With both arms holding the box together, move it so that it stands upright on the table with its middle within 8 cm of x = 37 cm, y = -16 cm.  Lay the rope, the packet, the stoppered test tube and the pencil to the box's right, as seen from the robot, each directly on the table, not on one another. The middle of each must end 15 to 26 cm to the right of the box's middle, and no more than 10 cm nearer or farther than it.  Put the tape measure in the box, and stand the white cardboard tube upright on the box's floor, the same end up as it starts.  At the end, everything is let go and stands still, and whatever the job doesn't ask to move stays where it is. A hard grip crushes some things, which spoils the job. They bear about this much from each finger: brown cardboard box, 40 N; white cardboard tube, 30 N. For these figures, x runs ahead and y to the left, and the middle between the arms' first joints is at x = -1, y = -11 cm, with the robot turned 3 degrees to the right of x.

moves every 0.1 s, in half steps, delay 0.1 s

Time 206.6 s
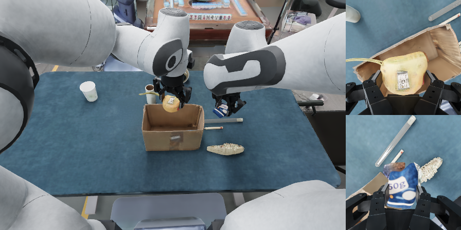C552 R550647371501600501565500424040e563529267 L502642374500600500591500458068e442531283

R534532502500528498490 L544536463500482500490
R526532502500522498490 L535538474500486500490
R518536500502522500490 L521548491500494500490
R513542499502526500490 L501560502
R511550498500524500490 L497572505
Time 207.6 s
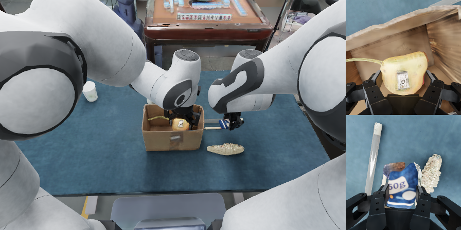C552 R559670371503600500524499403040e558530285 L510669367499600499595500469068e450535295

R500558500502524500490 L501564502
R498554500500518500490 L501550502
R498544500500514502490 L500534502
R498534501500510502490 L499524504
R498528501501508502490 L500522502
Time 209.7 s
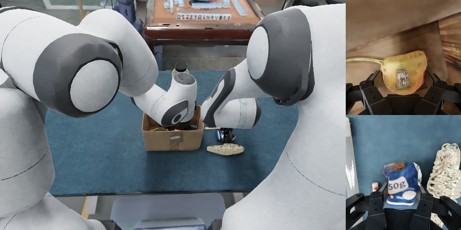C552 R559691372502600500503500400049e553537304 L510688367500600500595500469075e456542306

R501426496 L500432498
R506416493 L501424496
R508406494 L499410496
R506398493 L499402496
R504394493 L498394500
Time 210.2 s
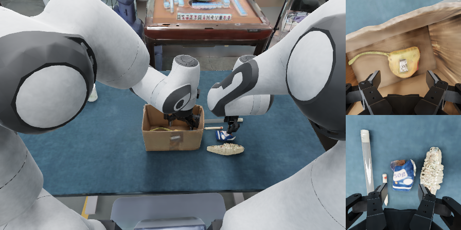C552 R559670371502600500503500400051e558530285 L510669367500600501595500469076e451536296

R506396493 L498396501
R507398496 L478420532
R507398496 L464442557
R505410495 L456478572498498500500
R503424495 L464498563
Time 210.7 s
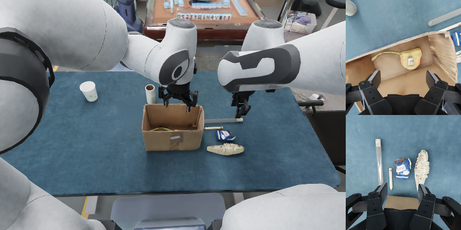C552 R561643370502600500503500400051e564529263 L504647375500600501595501469076e444532287

R503438497 L470508555
R504446499 L467504560500498500500
R505452497 L462500563
R503460497 L465502561
R502478499 L467502560
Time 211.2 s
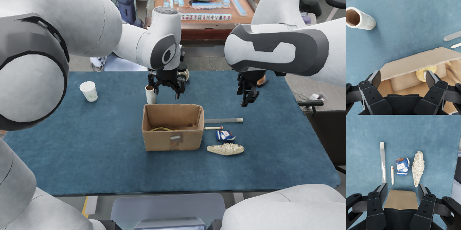C552 R561628369502600500502500400051e565530255 L495648391500600501596500471076e444534295

R502492500 L465502561
R502504500 L465502561498498500500
L465502561
L466502562
L467500560
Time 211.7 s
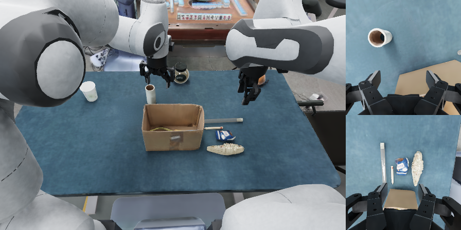C552 R561626369502600500502500400051e566531254 L485648407500600500596500472076e445538304

L467508560500498500500
L467514560
L469516558
L480536540
L490548522
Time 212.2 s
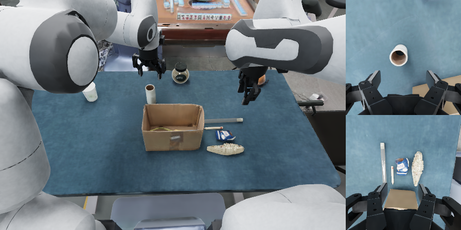C552 R561626369502600500503500400051e566530254 L476650421499600500596501473076e445544314

L498556510
L497542512
L496520507
L499518504
L501520502
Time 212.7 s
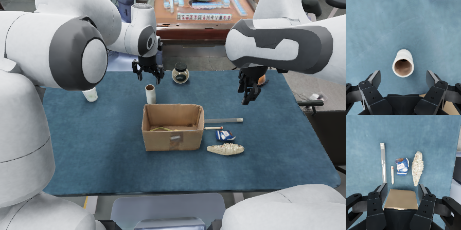C552 R562626369502600500503500400051e566530254 L474660424499600500596501473076e446548319

L501524502
L501522502
L500516500
L500516500
L502518500
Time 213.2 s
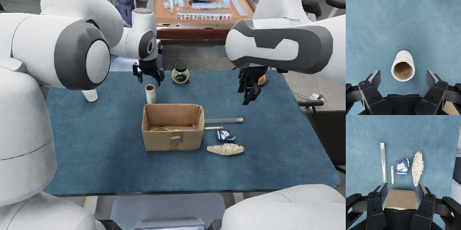C552 R562626369502600500503500400051e566530254 L474664424499600500596501473076e446549321

L501516502
L502510500
hold
hold
hold
L500524500500500498468
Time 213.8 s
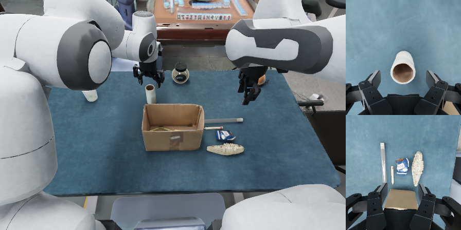C552 R562626369502600500503500400051e566530254 L474667424499600500596501473076e447550322

L498546500500500498468
L498544500500500500472
L501524502500500500480
L501498502500500500489
hold
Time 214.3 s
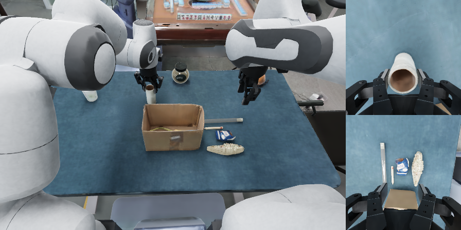C552 R562626369502600500503500400051e566530254 L474674424500600500596500472044e447552324

hold
L500500500
L500476500
L500454500
L500420500
L500406498
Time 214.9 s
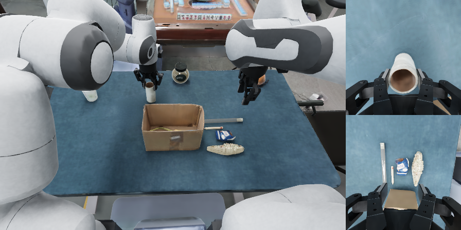C552 R562626369502600500503500400051e566530254 L474667424500600500596500473043e447550321

L500394498
L500390498
L501388496
L501390494
L504412484
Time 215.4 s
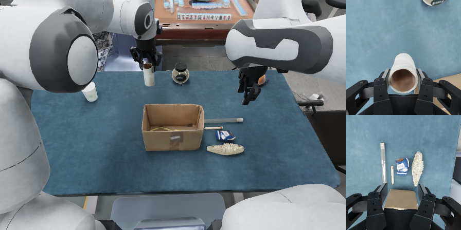C552 R562626369502600500503500400051e566530254 L475639424500600500596500473043e444543312

L506430475
L505470481
L501494494
L497508503
L499504504
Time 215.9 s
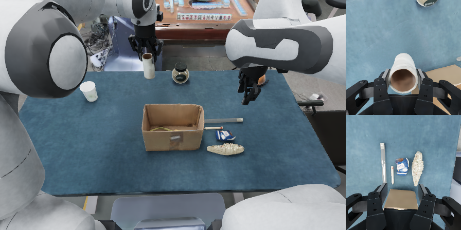C552 R562626369502600500503500400051e566530254 L476627420500600500596500473043e443539307

hold
hold
hold
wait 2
L509500473
L518500445
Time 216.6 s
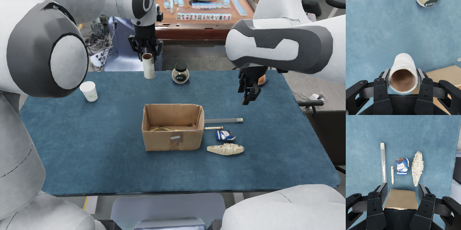C552 R562626369502600500503500400051e566530254 L476627420500600500596500473043e443539306

L522500425
L519500429
L516502434
L512502460
L514500458
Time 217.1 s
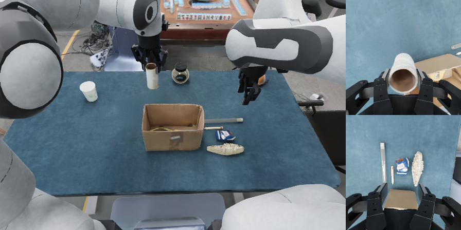C552 R562626369502600500503500400051e566530254 L481627402500600500596500472043e441533293

L515502448
L522502427
L514498452
L510500459
L514504452
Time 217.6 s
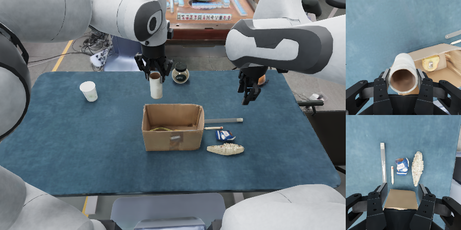C552 R562626369502600500503500400051e566530254 L485627390500600500596500473043e438530283

L524502428
L516496452
L510502459
L516508452
L526506426
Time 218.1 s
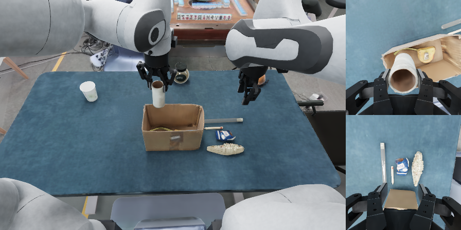C552 R562626369502600500503500400051e566530254 L488627378499600500596500473043e436529276

L516498452
L505528479
L502560490
L510576478
L510568486
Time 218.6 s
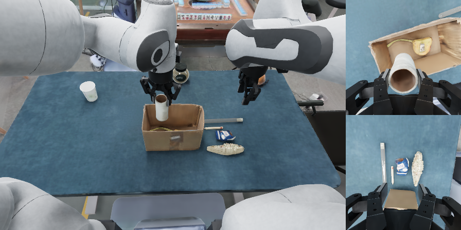C552 R562626369502600500503500400051e566530254 L492637366499600500596500472043e436529272

L504562499
L501572504
L501548504
L501544502
L501550502
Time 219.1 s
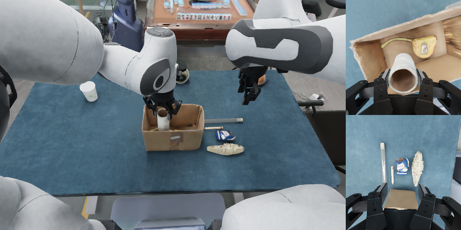C552 R562626369502600500503500400051e566530254 L492651366500600500596500472043e439530278

L500574502
L501554504
L501532504
L501524502
L500536500
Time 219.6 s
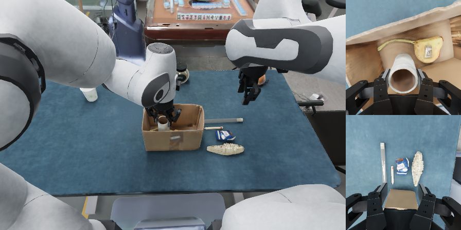C552 R562626369502600500503500400051e566530254 L492663366500600500596500472043e442531285

L500534502
L500522502
L501514502
L501514502
L501516502
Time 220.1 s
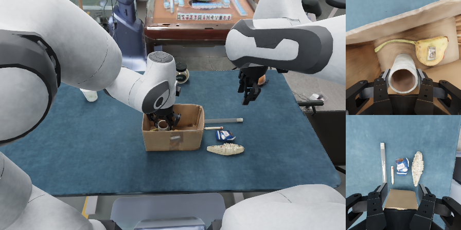C552 R562626369502600500503500400051e566530254 L492669366500600500596500472043e444532289

L500516502
L500516502
L500510502
L501504502
hold
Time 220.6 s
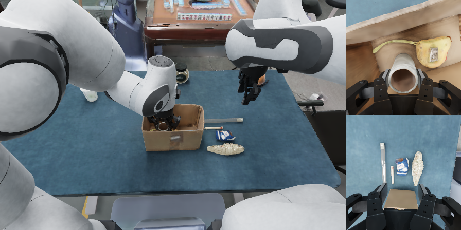C552 R562626369502600500503500400051e566530254 L492672366500600500596500472043e445533292

hold
hold
L500500502500498500513
L500500502500500500513
L500500502500500500509
hold
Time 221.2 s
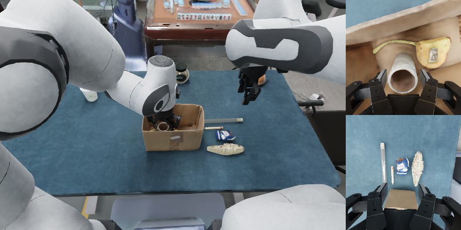C552 R562626369502600500503500400051e566530254 L492672366500600500596500473056e445533291

L500480500
L500460500
L500438498
L499432496
L497418495
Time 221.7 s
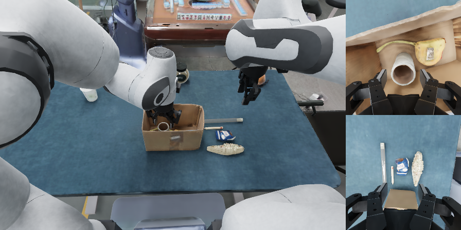C552 R562626369502600500503500400051e566530254 L492664367500600501596500473056e442531285

L493402494
L475394492
L462400487
L448410485
L446412485
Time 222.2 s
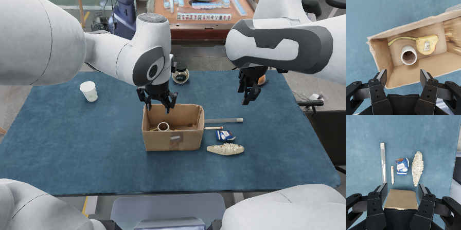C552 R562626369502600500503500400051e566530254 L487639366500600501596501473056e435529269

L452426486
L462442489
L483474492
L497494495
L502504499
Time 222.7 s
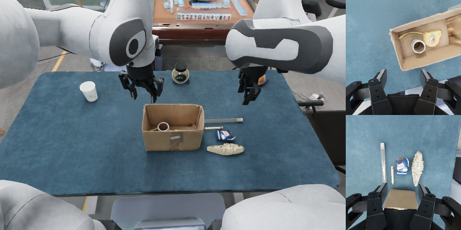C552 R562626369502600500503500400051e566530254 L477624363500600500596500473056e430529258

hold
hold
hold
hold
hold
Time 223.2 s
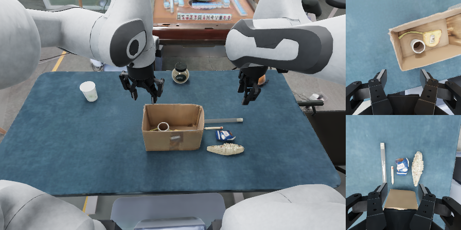C552 R562626369502600500503500400051e566530254 L477625363500600500596500473056e430529258

hold
hold
hold
hold
hold
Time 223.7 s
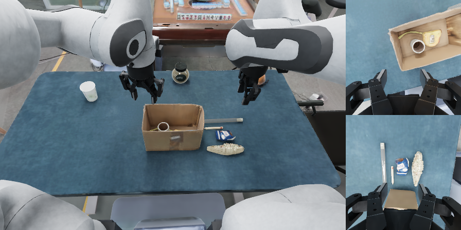C552 R562626369502600500503500400051e566530254 L477625363500600500596500473056e430529258

hold
hold
hold
hold
hold
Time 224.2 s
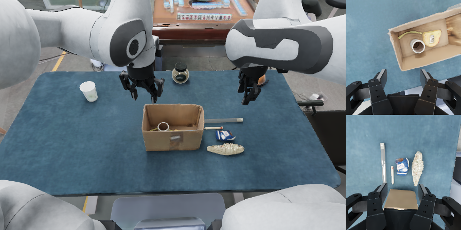C552 R562626369502600500503500400051e566530254 L477625363500600500596500473056e430529258

done
